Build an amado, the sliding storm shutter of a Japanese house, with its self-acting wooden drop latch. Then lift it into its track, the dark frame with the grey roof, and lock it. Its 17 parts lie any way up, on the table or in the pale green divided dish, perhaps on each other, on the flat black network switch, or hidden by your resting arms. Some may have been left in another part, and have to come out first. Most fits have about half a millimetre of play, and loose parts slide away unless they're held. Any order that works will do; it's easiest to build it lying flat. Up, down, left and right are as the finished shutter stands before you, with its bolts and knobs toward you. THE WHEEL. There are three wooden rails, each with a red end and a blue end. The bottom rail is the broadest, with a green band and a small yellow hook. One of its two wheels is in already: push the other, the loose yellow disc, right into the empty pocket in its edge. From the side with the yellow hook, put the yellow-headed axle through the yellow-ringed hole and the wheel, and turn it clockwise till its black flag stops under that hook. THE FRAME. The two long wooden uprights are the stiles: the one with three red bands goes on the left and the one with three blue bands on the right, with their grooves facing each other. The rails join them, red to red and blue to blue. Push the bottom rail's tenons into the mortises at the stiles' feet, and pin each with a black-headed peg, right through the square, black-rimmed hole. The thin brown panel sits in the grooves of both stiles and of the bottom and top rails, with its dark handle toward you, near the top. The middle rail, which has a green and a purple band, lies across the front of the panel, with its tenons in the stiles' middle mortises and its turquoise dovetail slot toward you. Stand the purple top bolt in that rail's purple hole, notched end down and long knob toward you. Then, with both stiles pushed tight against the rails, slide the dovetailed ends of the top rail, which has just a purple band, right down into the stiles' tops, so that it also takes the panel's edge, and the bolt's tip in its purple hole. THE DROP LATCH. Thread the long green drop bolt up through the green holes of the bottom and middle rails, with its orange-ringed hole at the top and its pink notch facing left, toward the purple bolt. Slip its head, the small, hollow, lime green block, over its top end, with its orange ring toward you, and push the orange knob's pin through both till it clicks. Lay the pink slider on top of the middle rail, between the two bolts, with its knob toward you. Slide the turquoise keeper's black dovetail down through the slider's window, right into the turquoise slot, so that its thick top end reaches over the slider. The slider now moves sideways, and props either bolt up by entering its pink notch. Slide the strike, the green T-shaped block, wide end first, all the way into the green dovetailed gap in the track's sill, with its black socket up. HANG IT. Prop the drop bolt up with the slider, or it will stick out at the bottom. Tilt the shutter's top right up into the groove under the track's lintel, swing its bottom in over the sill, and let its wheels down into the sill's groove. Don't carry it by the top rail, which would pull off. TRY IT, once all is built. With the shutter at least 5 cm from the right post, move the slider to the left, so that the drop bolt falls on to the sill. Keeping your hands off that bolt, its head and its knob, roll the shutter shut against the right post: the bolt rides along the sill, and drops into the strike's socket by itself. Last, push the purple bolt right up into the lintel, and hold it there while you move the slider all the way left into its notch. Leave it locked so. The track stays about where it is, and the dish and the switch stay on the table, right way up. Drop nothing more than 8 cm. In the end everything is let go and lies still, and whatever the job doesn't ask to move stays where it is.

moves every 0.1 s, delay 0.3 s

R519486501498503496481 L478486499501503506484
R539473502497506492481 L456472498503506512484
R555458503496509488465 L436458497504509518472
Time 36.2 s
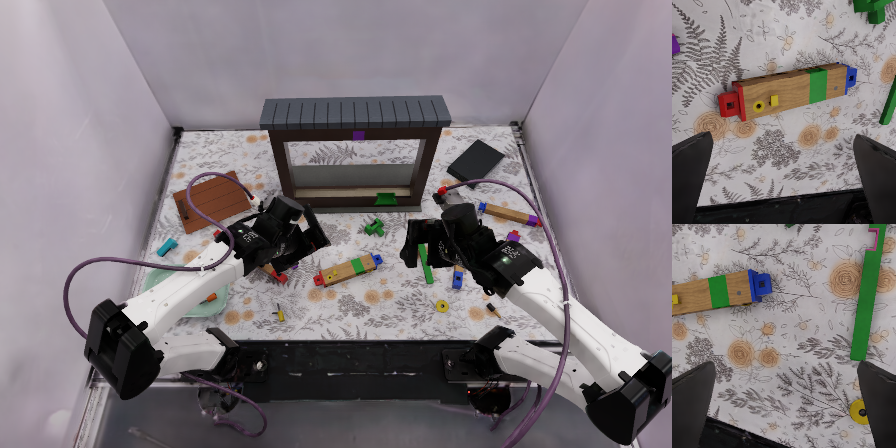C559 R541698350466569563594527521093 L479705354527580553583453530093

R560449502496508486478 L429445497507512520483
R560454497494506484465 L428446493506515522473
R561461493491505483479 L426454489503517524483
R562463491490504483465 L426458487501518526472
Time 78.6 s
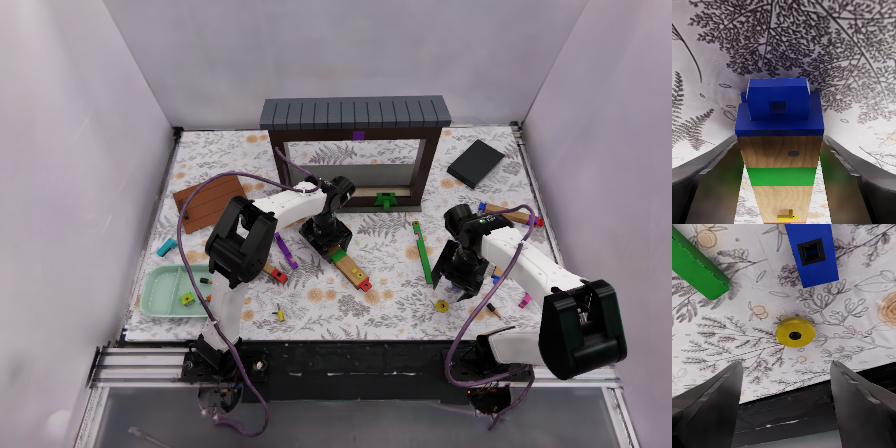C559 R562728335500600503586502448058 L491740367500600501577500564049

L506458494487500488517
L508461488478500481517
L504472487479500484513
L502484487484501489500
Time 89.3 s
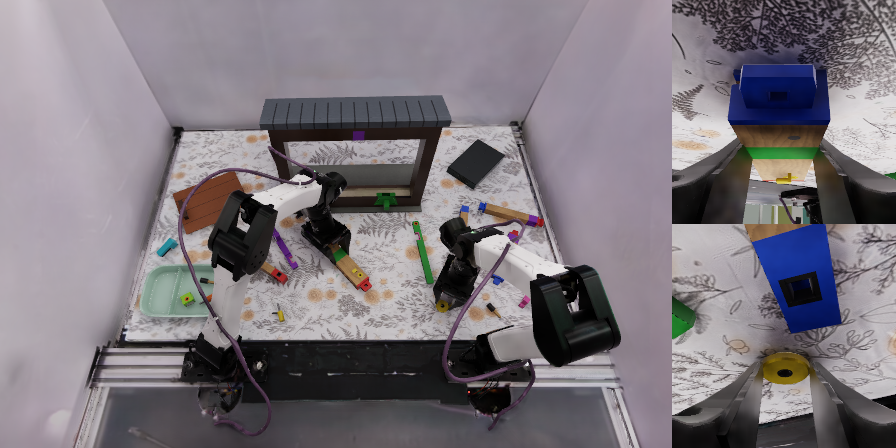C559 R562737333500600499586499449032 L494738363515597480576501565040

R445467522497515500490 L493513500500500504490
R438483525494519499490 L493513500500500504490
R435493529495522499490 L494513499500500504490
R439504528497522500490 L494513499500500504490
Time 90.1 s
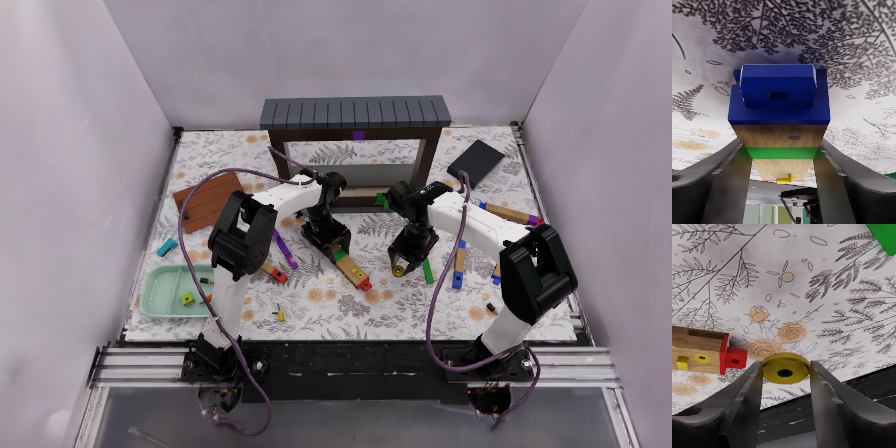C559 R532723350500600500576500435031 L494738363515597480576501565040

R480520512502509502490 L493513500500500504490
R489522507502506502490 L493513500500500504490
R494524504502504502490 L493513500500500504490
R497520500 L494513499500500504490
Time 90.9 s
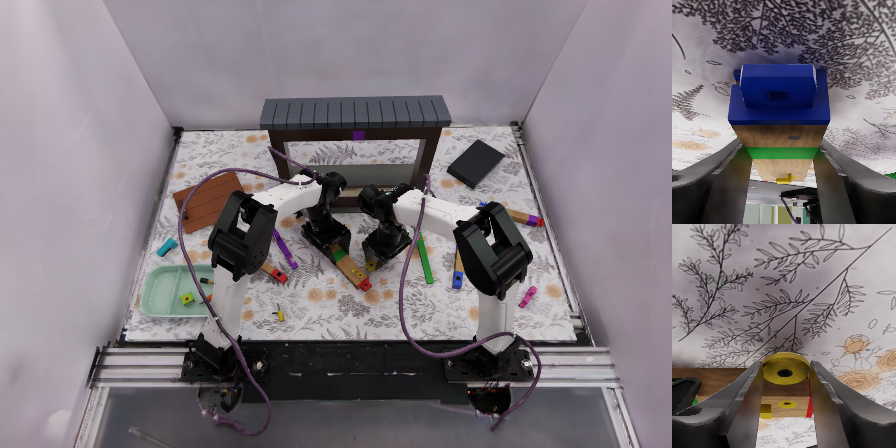C559 R518735358500600500564500423031 L494738363515597480576501565040

R502504494 L494513499500500504490
R502503495 L493513499500500504490
R500501497 L493513500500500504490
L493513500500500504490
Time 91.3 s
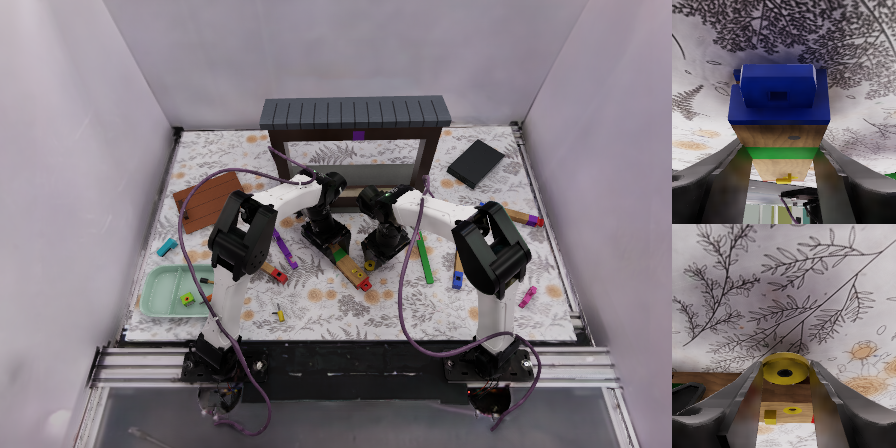C559 R518736358499600501564501423031 L494738363515597480576501565040

L494513499500500504490
L494513499500500504490
L494513499500500504490
L494513499500500504490
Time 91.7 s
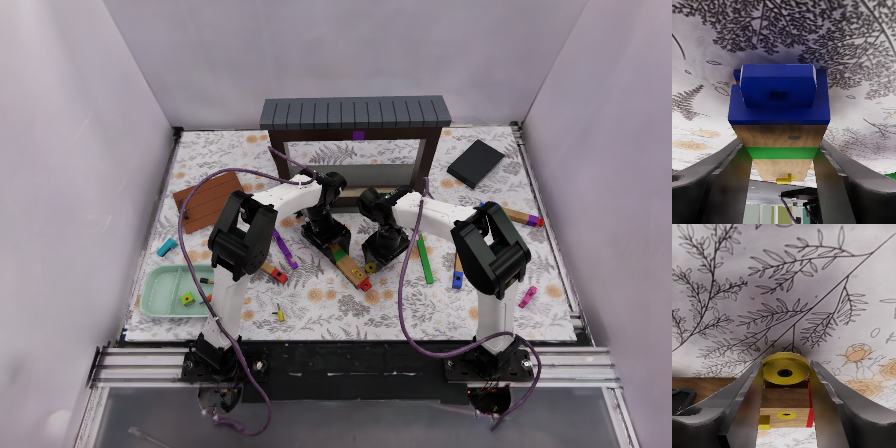C559 R518737357500600500563500423031 L494738363515597480576501565040

L494513499500500504490
L494513499500500504490
L493513500500500504490
L493513500500500504490
R499499499 L493513500500500504490
R498500498 L494513499500500504490
R497501497500500499490 L494513499500500504490
R496501497 L494513499500500504490
R497501498 L494513499500500504490
L494513499500500504490
L494513499500500504490
L493513500500500504490
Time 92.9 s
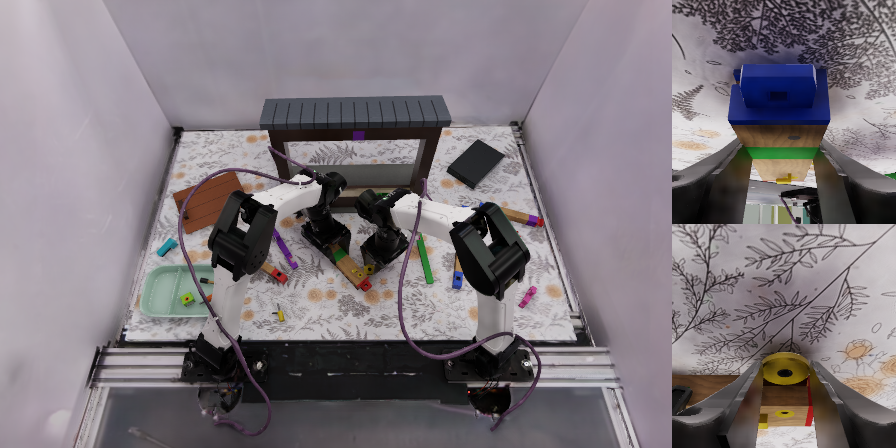C559 R517737356500600500564500423031 L494738363515597480576501565040

L493513500500500504490
L493513500500500504490
L494513499500500504490
L494513499500500504490
R500501501 L494513499500500504490
R499502500 L494513499500500504490
R499502500 L494513499500500504490
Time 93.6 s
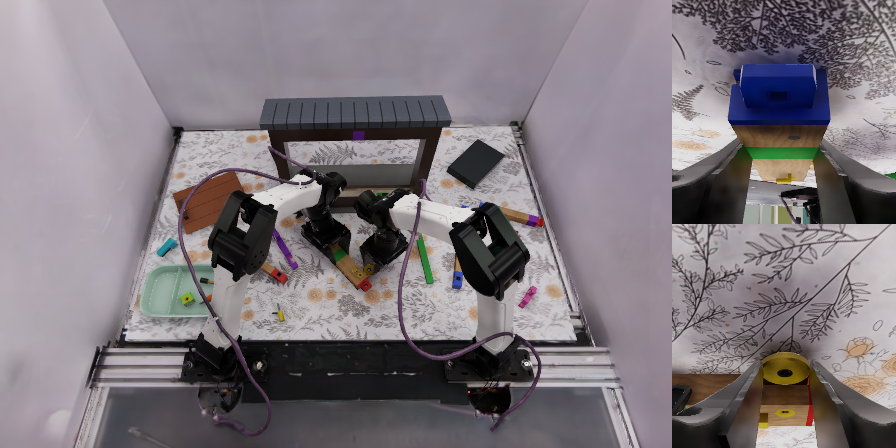C559 R517737356500600500563500423031 L494738363515597480576501565040

R499502500 L494513499500500504490
R499502500 L493513500500500504490
R499502500 L493513500500500504490
R499501500 L493513500500500504490
L494513499500500504490
L494513499500500504490
L494513499500500504490
R498501500 L494513499500500504490
R497500499 L494513499500500504490
R497500499 L494513499500500504490
R498499500 L493513500500500504490
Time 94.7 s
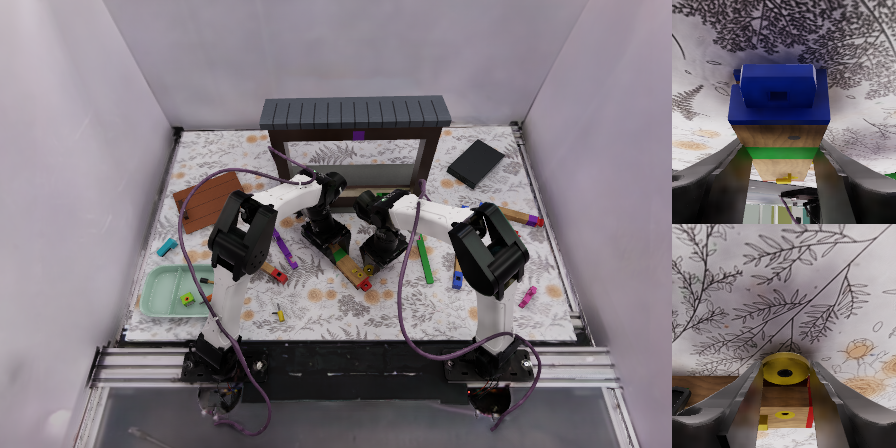C559 R517738356501600500563500423031 L494738363515597480576501565040

L493513500500500504490
L493513499500500504490
L494513499500500504490
L494513499500500504490
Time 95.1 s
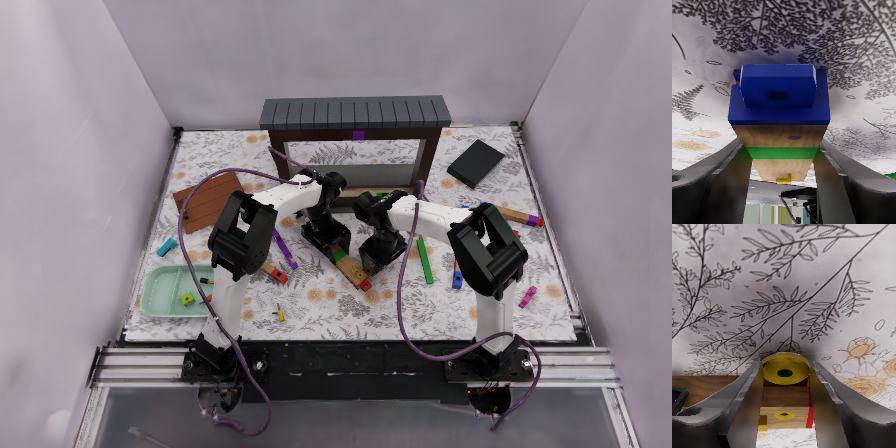C559 R516738355501600500563499423031 L494738363515597480576501565040

L494513499500500504490
L494513499500500504490
R499499500 L494513499500500504490
R498499500 L493513499500500504490
R498499500 L493513500500500504490
R498499500 L493513500500500504490
R498499500 L494513499500500504490
R498499500 L494513499500500504490
R498499500 L494513499500500504490
L494513499500500504490
L494513499500500504490
L494513499500500504490
L493513500500500504490
L493513499500500504490
L493513500500500504490
R499500499 L494513499500500504490
R498500498 L494513499500500504490
R498500498 L494513499500500504490
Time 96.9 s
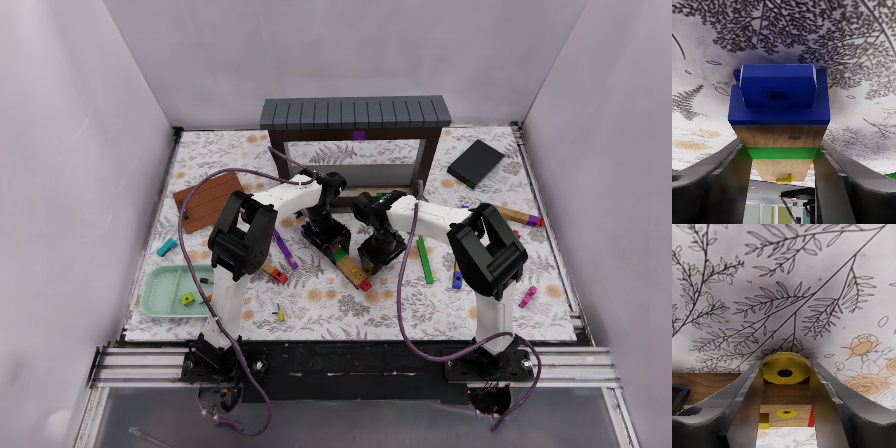C559 R516738355501600500563500423031 L494738363515597480576501565040

R498500498 L494513499500500504490
L494513499500500504490
L494513499500500504490
L493513500500500504490
L493513500500500504490
L493513500500500504490
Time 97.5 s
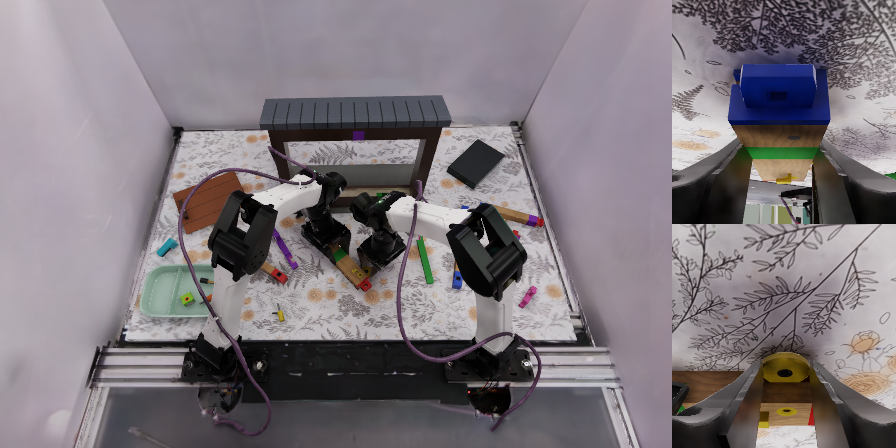C559 R515738355501600500563500423031 L494738363515597480576501565040

L494513499500500504490
R498500498 L494513499500500504490
R496500496 L494513499500500504490
R497500496 L494513499500500504490
R497500498 L494513499500500504490
L494513499500500504490
L493513500500500504490
L493513500500500504490
L493513500500500504490
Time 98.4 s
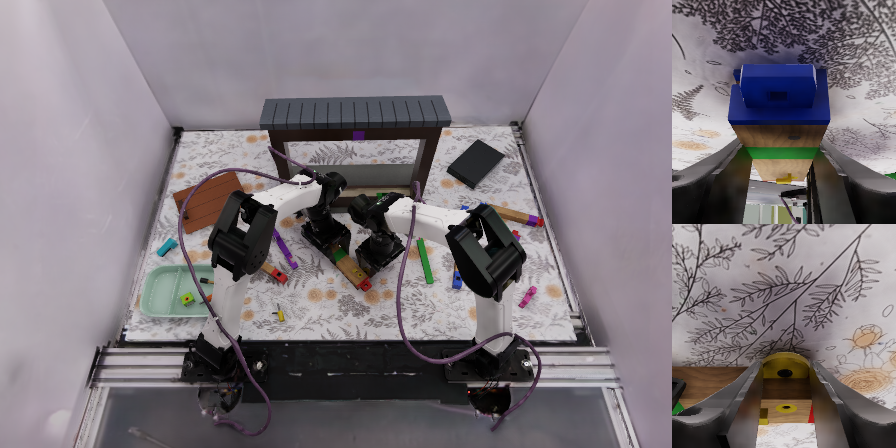C559 R514738354501600500564500423031 L494738363515597480576501565040

L494513499500500504490
L494513499500500504490
L494513499500500504490
L494513499500500504490
R500500500500500500514 L494513499500500504490
R500500500500500500510 L494513499500500504490
R500500500500500500510 L493513499500500504490
L493513500500500504490
L493513500500500504490
L494513499500500504490
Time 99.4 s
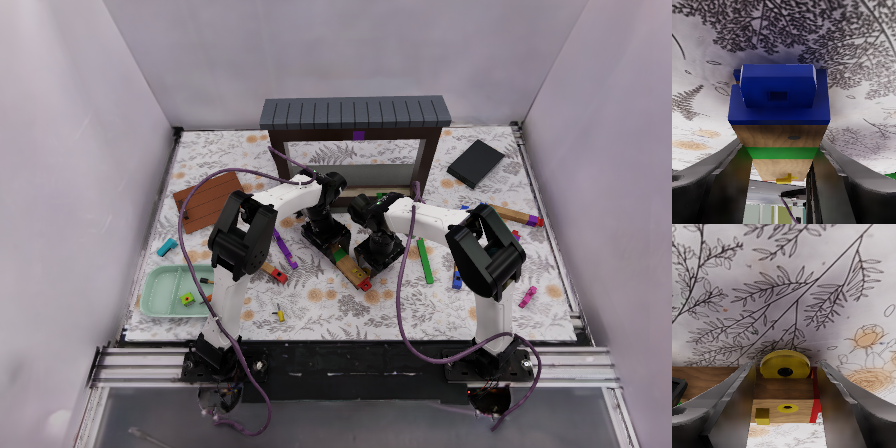C559 R514738354501600500563500423042 L494738363515597480576501565040

R505500504 L494513499500500504490
R508501507 L494513499500500504490
R510501508 L494513499500500504490
R509501507 L494513499500500504490
R509501507 L494513499500500504490
R509501506 L493513500500500504490
R509502507 L493513500500500504490
R510502507 L493513500500500504490
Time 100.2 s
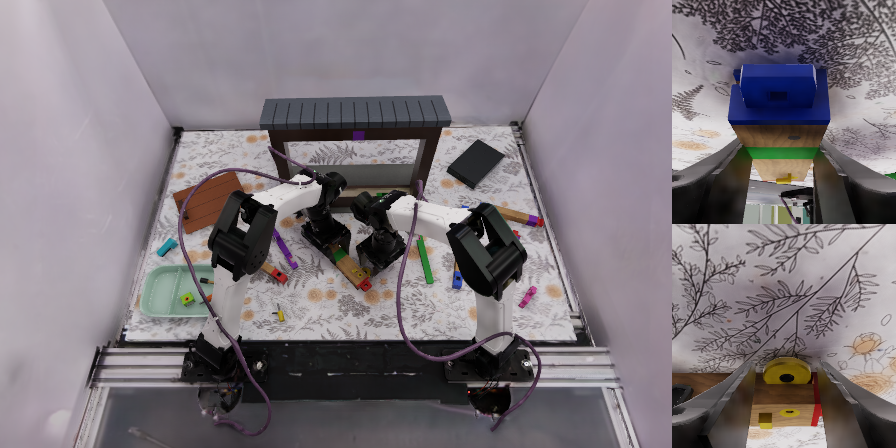C559 R516738356501600500562500422042 L494738363515597480576501565040

R508502506 L494513499500500504490
R505501503500498500468 L494513499500500504490
R503501501500498500468 L494513499500500504490
R502501500500498500476 L494513499500500504490
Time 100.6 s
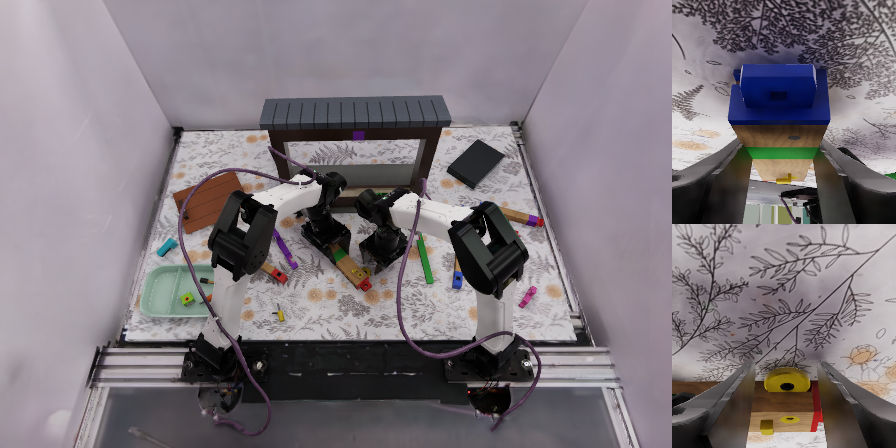C559 R518738357501600500562500422042 L494738363515597480576501565040

R502501500 L494513499500500504490
R502501500 L494513499500500504490
R502501500 L493513500500500504490
R502501500 L493513500500500504490
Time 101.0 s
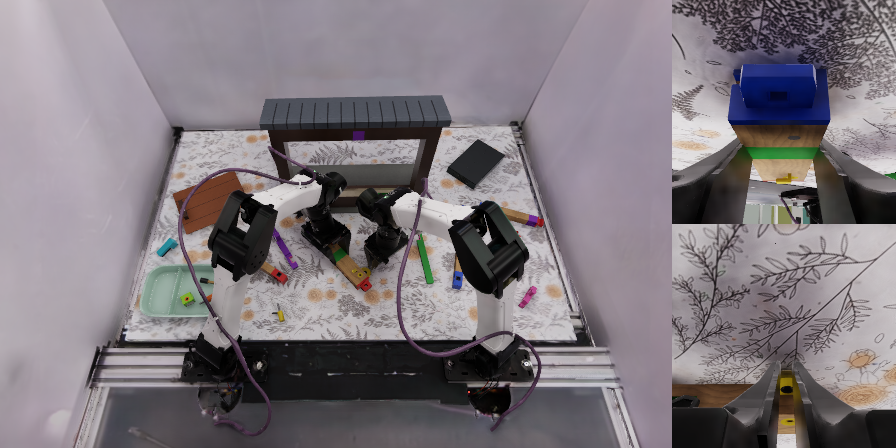C559 R518738358501600500562500422010 L494738363515597480576501565040

R502501500 L493513499500500504490
R502501500 L494513499500500504490
R501501499 L494513499500500504490
R501501499 L494513499500500504490
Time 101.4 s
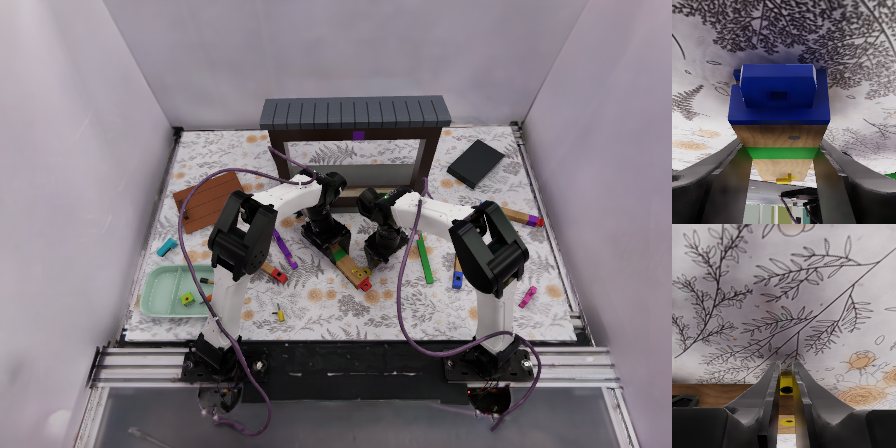C559 R518738358500600500564500423010 L494738363515597480576501565040

R501501499 L494513499500500504490
R501501499 L494513499500500504490
L493513499500500504490
R501501499 L493513500500500504490
R501501499 L493513500500500504490
L494513499500500504490
L494513499500500504490
L494513499500500504490
L494513499500500504490
L494513499500500504490
L494513499500500504490
R500501499 L493513500500500504490
R499502499 L493513500500500504490
R499502499 L493513500500500504490
L494513499500500504490
L494513499500500504490
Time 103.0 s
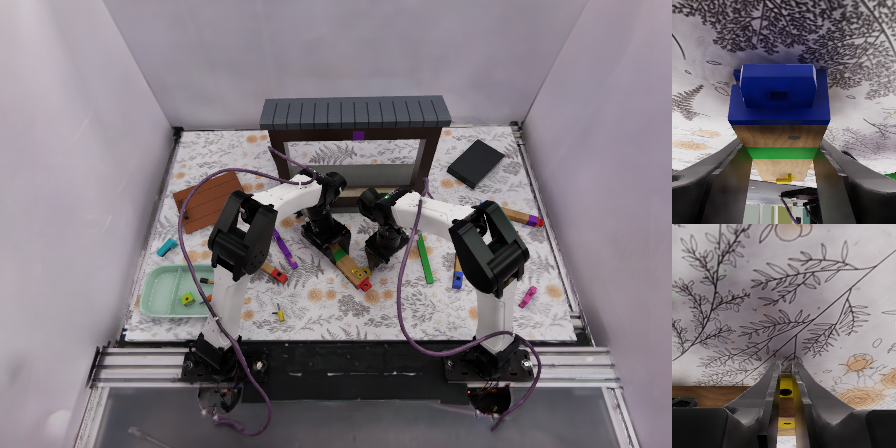C559 R519738358501600500564500423010 L494738363515597480576501565040

L494513499500500504490
L494513499500500504490
L494513499500500504490
L493513499500500504490
L493513500500500504490
R498500498 L493513499500500504490
R497499497 L494513499500500504490
R495499496 L494513499500500504490
R494499496 L494513499500500504490
R495498496 L493513499500500504490
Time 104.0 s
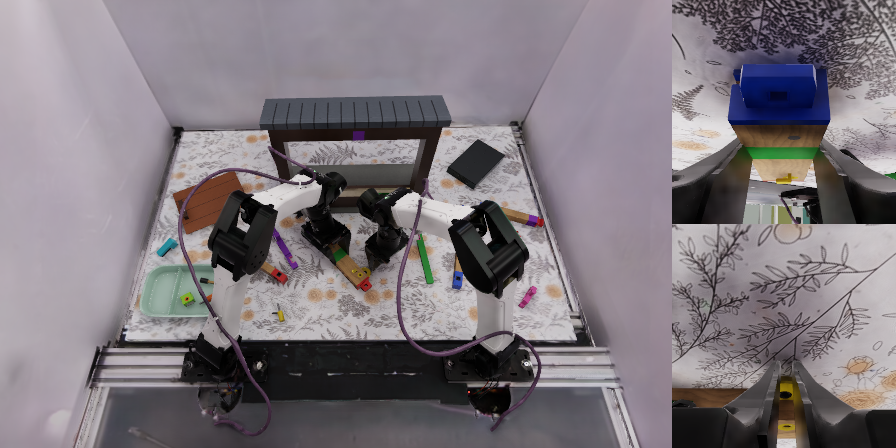C559 R519739358501600500564500423010 L494738363515597480576501565040

R496498497 L494513499500500504490
R498498499 L494513499500500504490
R499498499 L494513499500500504490
R498498499 L493513500500500504490
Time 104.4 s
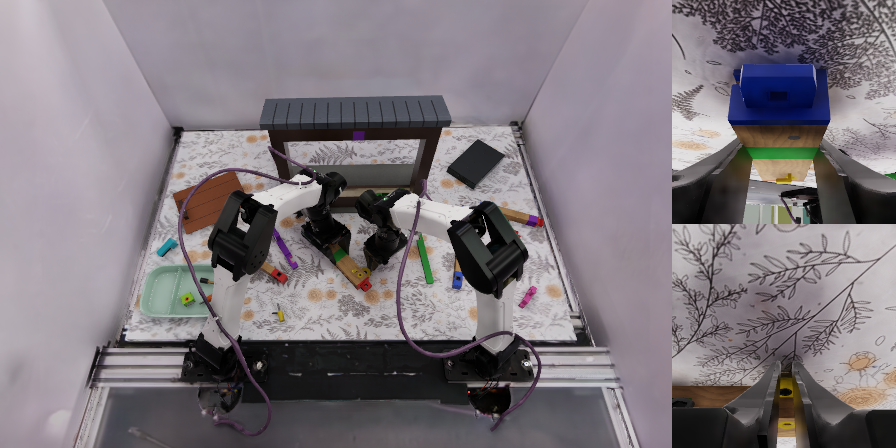C559 R518739357501600500563500423010 L494738363515597480576501565040

R499498499 L493513500500500504490
R499498499 L493513499500500504490
R499499499 L494513499500500504490
R499499499 L494513499500500504490
R499499499 L494513499500500504490
L494513499500500504490
L494513499500500504490
L493513499500500504490
L493513500500500504490
L493513500500500504490
L494513499500500504490
L494513499500500504490
L494513499500500504490
L494513499500500504490
L494513499500500504490
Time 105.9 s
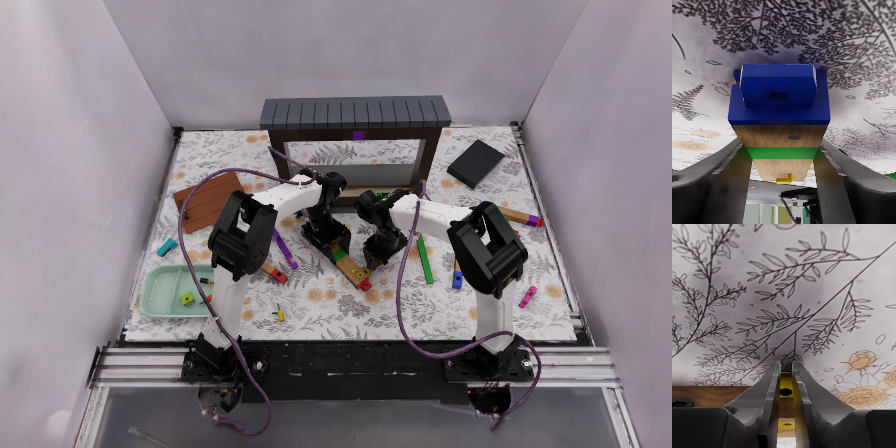C559 R518739357501600500563500422010 L494738363515597480576501565040

R499498500 L494513499500500504490
R499497501 L493513500500500504490
R499497501 L493513500500500504490
R499497501 L493513500500500504490
R499497501 L494513499500500504490
R499497502 L494513499500500504490
R500497504 L494513499500500504490
R501497505 L494513499500500504490
R501498504 L494513499500500504490
R501499503 L494513499500500504490
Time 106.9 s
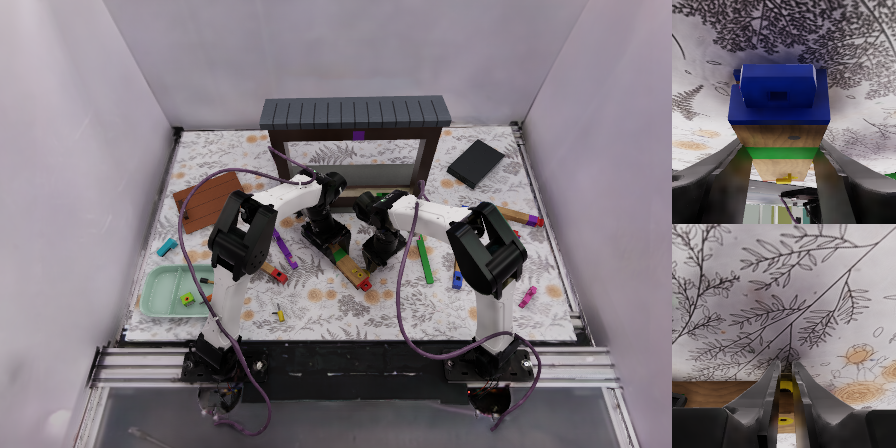C559 R517738356501600499564499423010 L494738363515597480576501565040

R501499502 L493513500500500504490
L493513500500500504490
R499500500 L493513499500500504490
R497500498 L494513499500500504490
R496499497 L494513499500500504490
R495499496 L494513499500500504490
R496499497 L494513499500500504490
R497499497 L494513499500500504490
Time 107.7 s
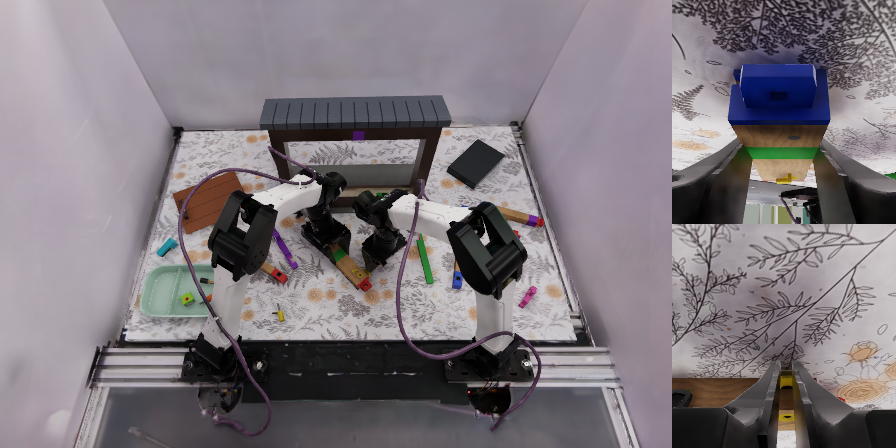C559 R517738356501600500564499423010 L494738363515597480576501565040

R498499498 L493513500500500504490
L493513500500500504490
L493513500500500504490
L494513499500500504490
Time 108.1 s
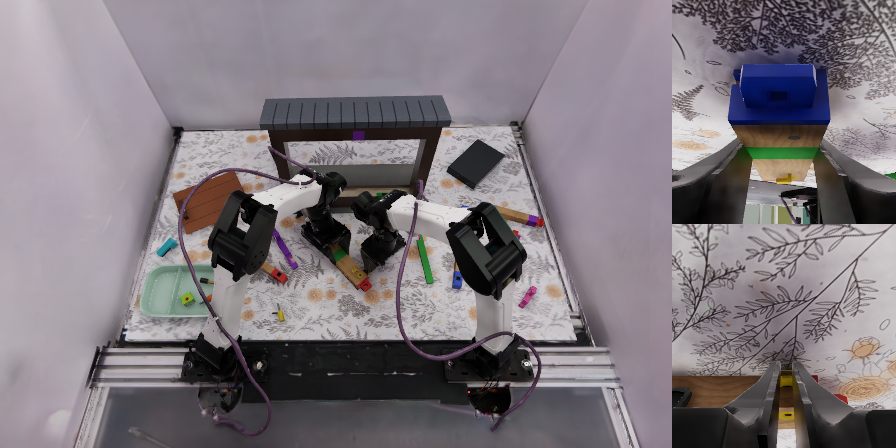C559 R516738356501600500563499422010 L494738363515597480576501565040

L494513499500500504490
L494513499500500504490
L494513499500500504490
L494513499500500504490
L494513499500500504490
R500500499 L493513499500500504490
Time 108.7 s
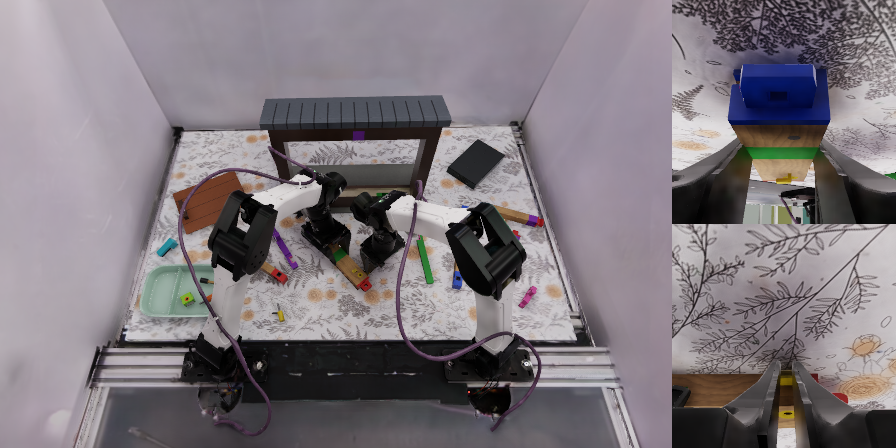C559 R515738355501600500563499423010 L494738363515597480576501565040

R498500498 L493513500500500504490
R497500497 L493513500500500504490
R497500496 L494513499500500504490
R498500498 L494513499500500504490
L494513499500500504490
L494513499500500504490
L494513499500500504490
L494513499500500504490
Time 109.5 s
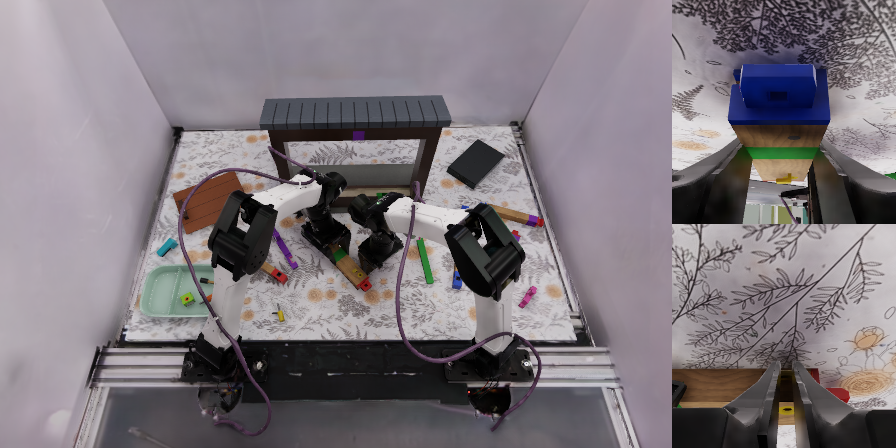C559 R514738354501600500564499423010 L494738363515597480576501565040

L493513500500500504490
L493513500500500504490
L493513499500500504490
R505495504501500500514 L494513499500500504490
R509491507501500500514 L494513499500500504490
R514479510501500500528 L494513499500500504490
R517469511500499499518 L494513499500500504490
R514473510500499499513 L494513499500500504490
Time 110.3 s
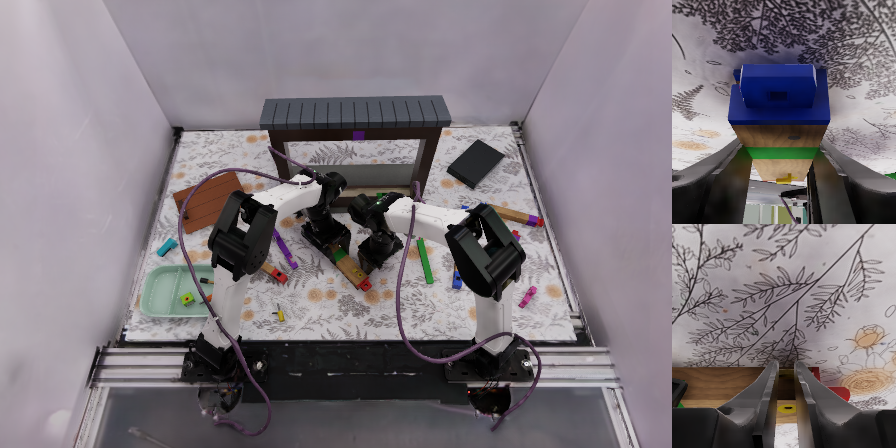C559 R514737354500600500563500423022 L494738363515597480576501565040

R509481507 L493513499500500504490
R506494500498497498500 L493513500500500504490
R506500498498497498500 L493513500500500504490
R504500500498498498500 L494513499500500504490
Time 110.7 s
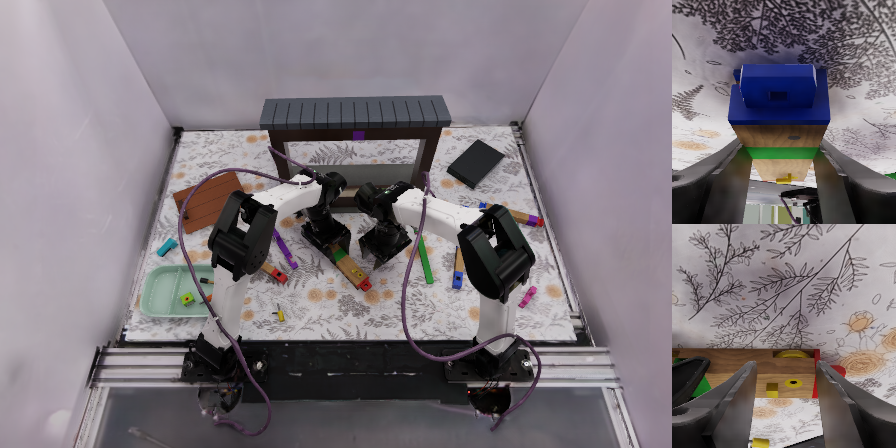C559 R517730357499600502562502422040 L494738363515597480576501565040

R503501501 L494513499500500504490
R502501502 L494513499500500504490
R501503502 L494513499500500504490
R501504501 L494513499500500504490
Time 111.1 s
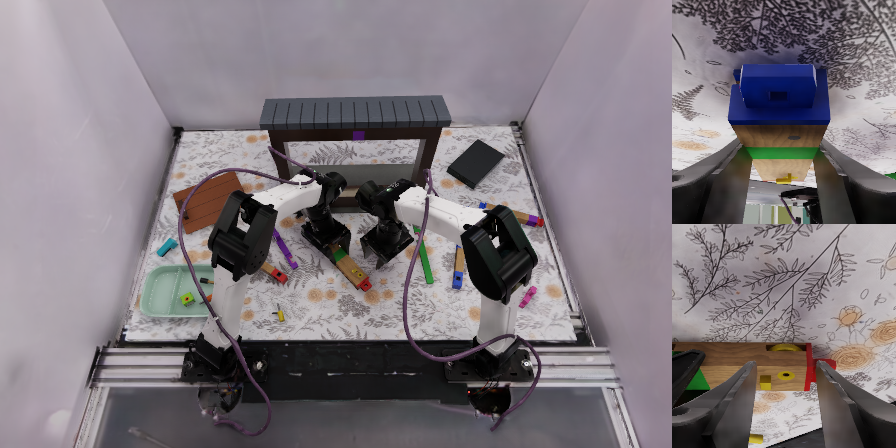C559 R518728357500600501564501423040 L494738363515597480576501565040

R500505500 L494513499500500504490
R500505500 L493513500500500504490
R500505500 L493513500500500504490
R500503500 L493513500500500504490
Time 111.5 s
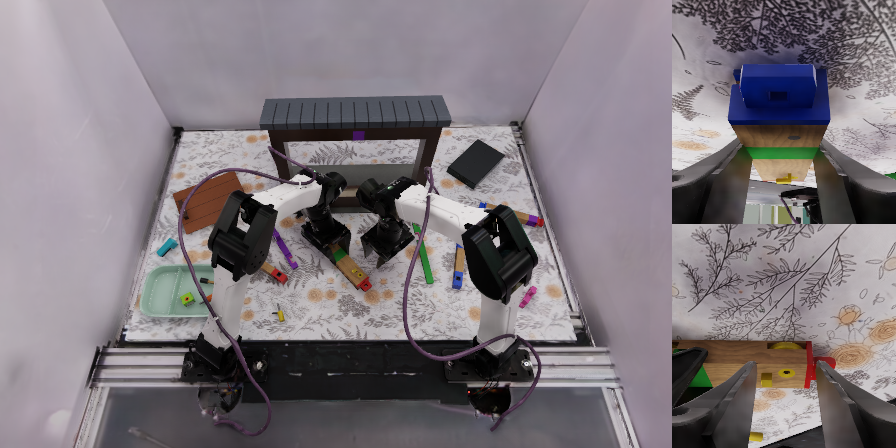C559 R518728357500600501564501423040 L494738363515597480576501565040

L494513499500500504490
L494513499500500504490
L494513499500500504490
L496508500500500503490
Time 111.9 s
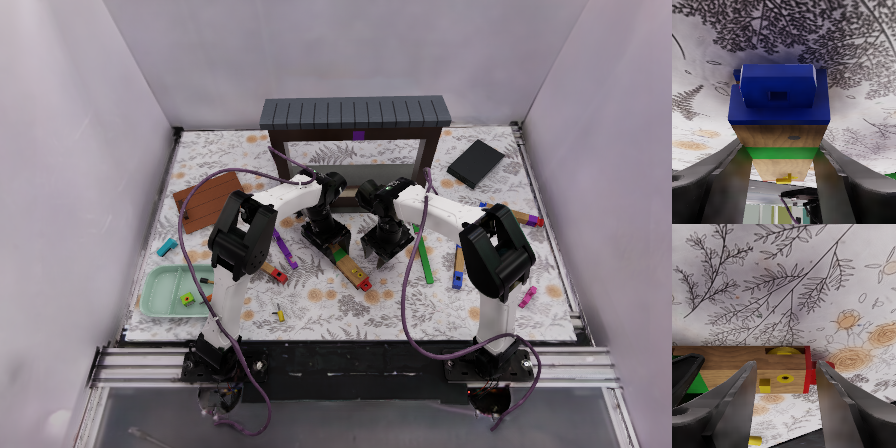C559 R518729357501600500564499423040 L494738363515597480576501565040

L498504500501500501490
L500500501501500500490
L502496501501500499490
L502496501501500499528
L502496502501500499528
L501496502501499499527
L502495499
L504494498499499497500
L504494497498500497500
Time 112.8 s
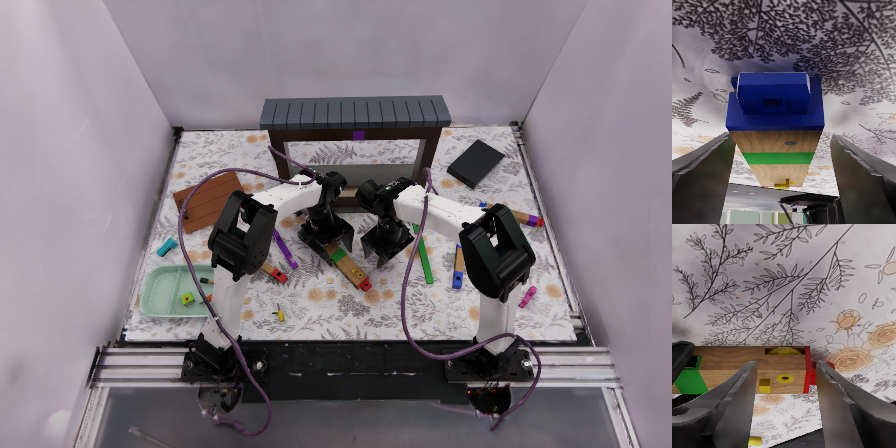C559 R518729357501600500564499423040 L494738364514598483576500565065

L504494496498500497500
L503487497498500497500
L502481498498500497500
L498470499499501498500
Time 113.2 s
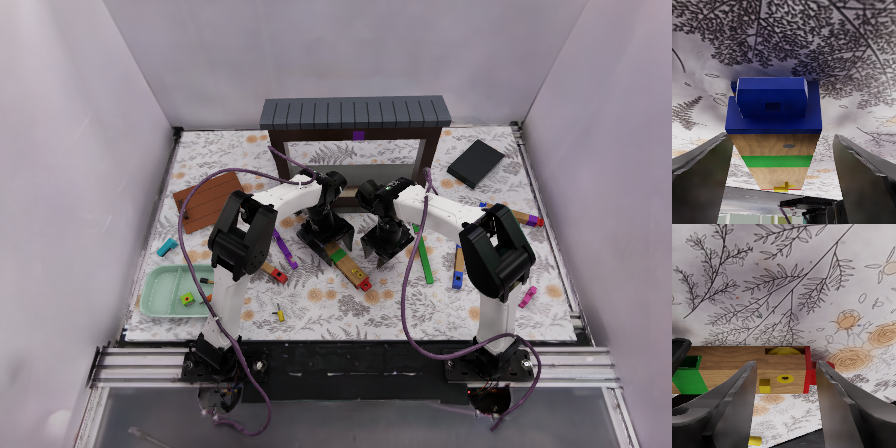C559 R518729357501600500564499423040 L494738365514598484576500565067

L496460500500503498500
L489460499503508498500
L481465497504514498500
L473472493505518498500
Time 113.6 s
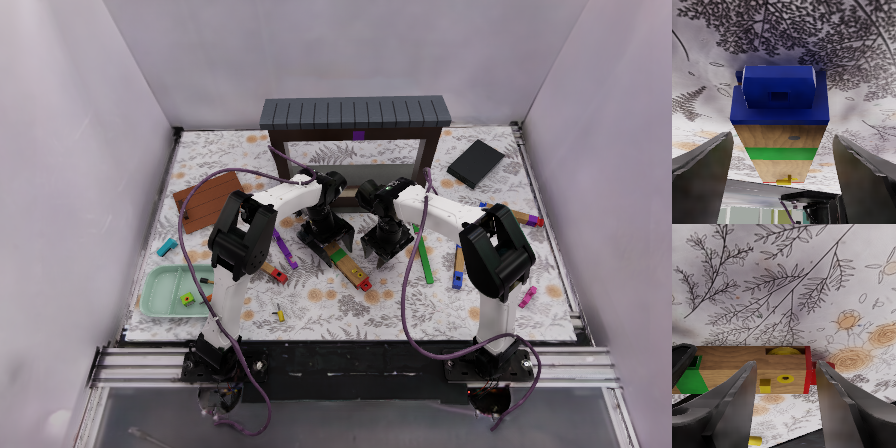C559 R518729357501600500564499423040 L494736364514597481576502565067

L469478491505521499500
L466484489505524500500
L466486487505525501500
L466487487505527501500
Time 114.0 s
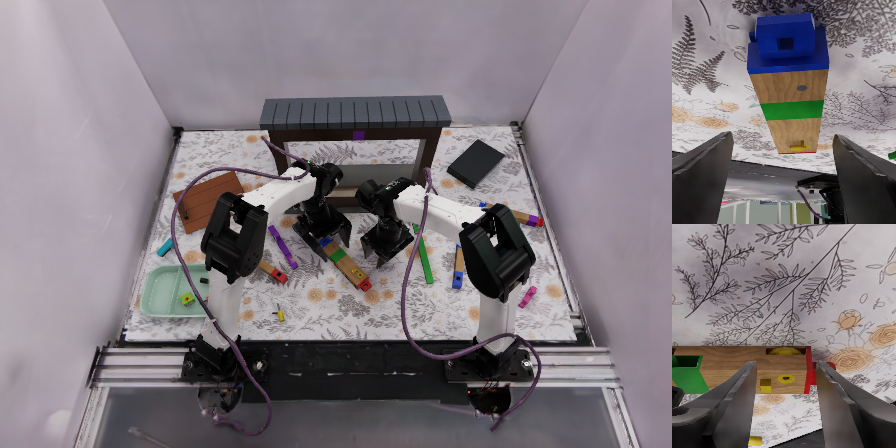C559 R518729357501600500564499423040 L491729364515597483582498557067

L466487488506527501500
L465487488506528501500
L465487488506528501500
L465487488506529501500
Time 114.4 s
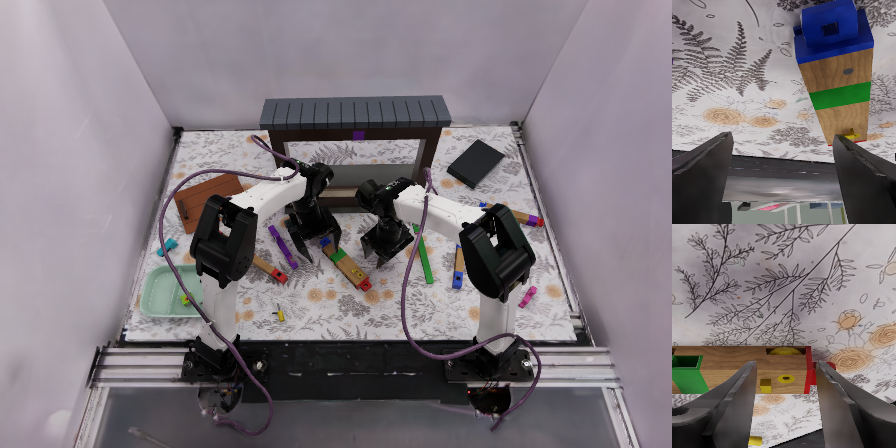C559 R518729357501600500564499423040 L483727360512598483592495539067

L465488488506530501500
L463488486506534501500
L462488485506537502500
L458488482507544502492
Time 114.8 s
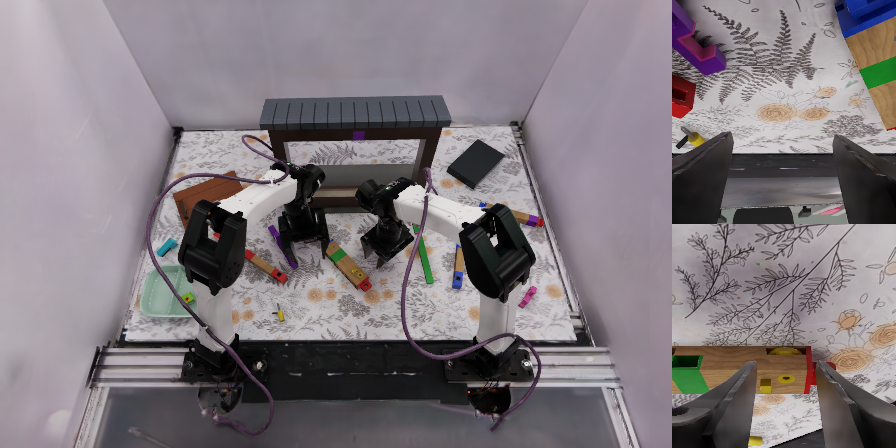C559 R518729357501600500564499423040 L475725357509599485598493516067

L455488480508551502492
L452489477508560503485
L453489477509566503490
L459492478509571504483
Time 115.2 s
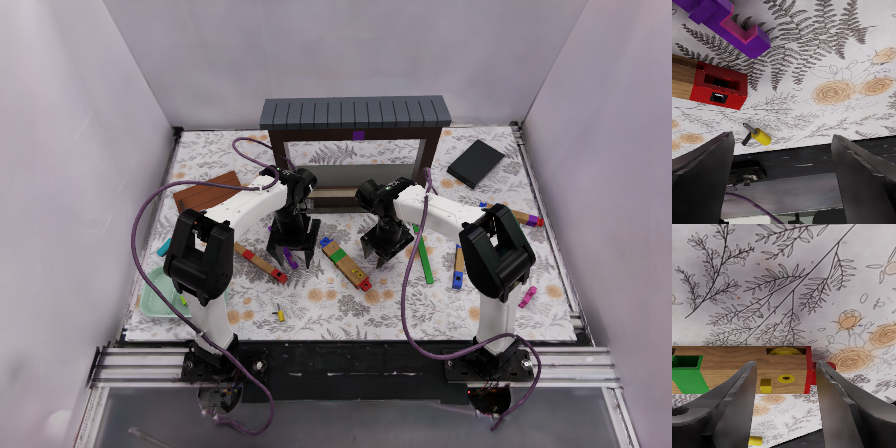C559 R518729357501600500564499423040 L466723352505599488598493483062

L465495479509573504489
L476498481509575505483
L482500483508574505490
L490502484508574506493
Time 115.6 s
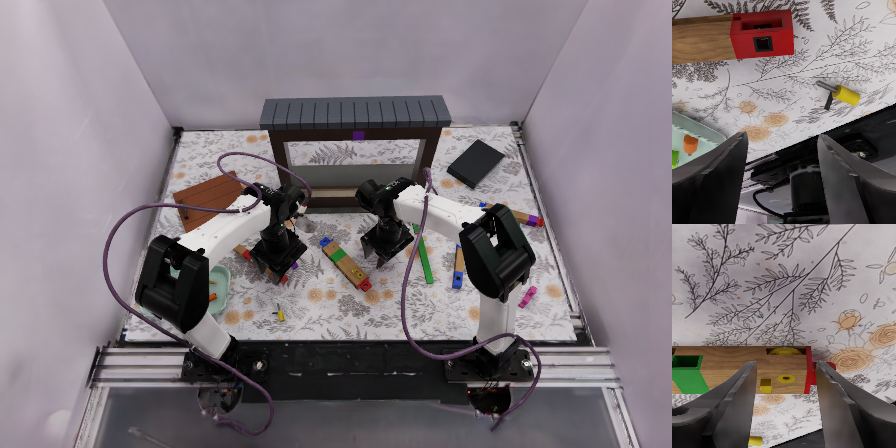C559 R518729357501600500564499423040 L453721342498600494574497432044

L495503484507573507500
L504506484507572508500
L510508484507571509500
L518510483507570510500
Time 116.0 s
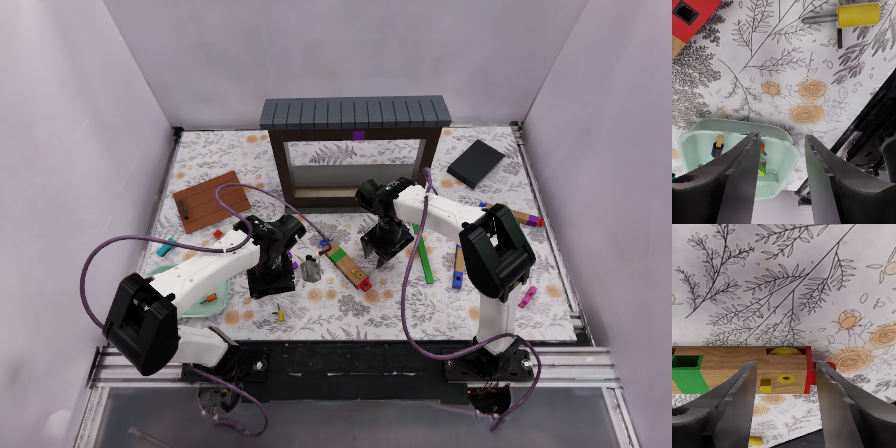C559 R518729357501600500564499423040 L447721332494600502513503401031

L523512483507568511500
L531514482508567511500
L537515482508566512500
L529510490507546508500
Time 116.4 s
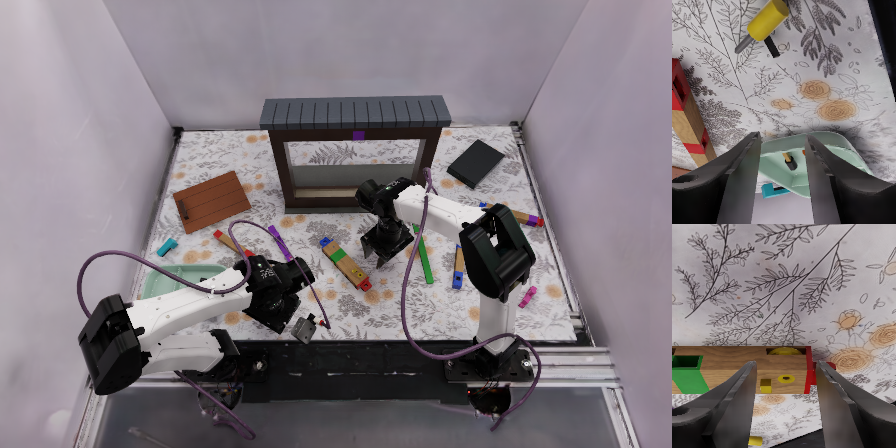C559 R518729357501600500564499423040 L450725324492599512445506417031

L519504499505526504500
L508501507504510501500
L503499507503505501500
L502499505503503501500
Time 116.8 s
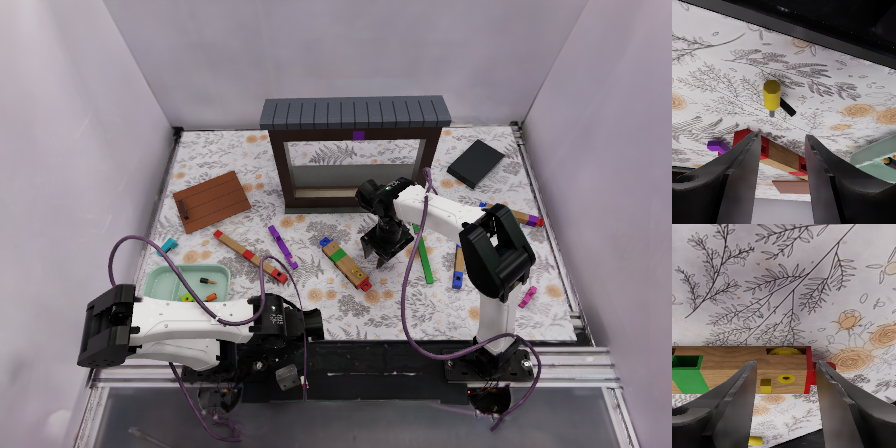C559 R518729357501600500564499423040 L459729317494598521407502464031

L501499505502502501500
L501499504
L500499503
hold
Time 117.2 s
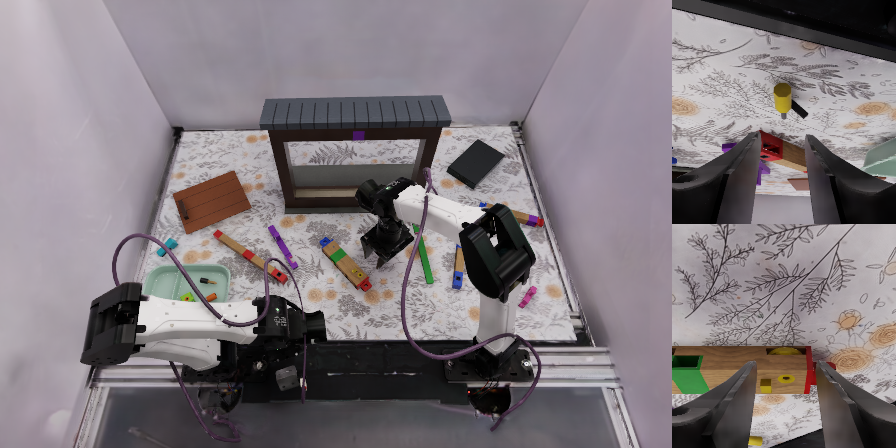C559 R518729357501600500564499423040 L460729317494597523405502468031

hold
hold
hold
hold
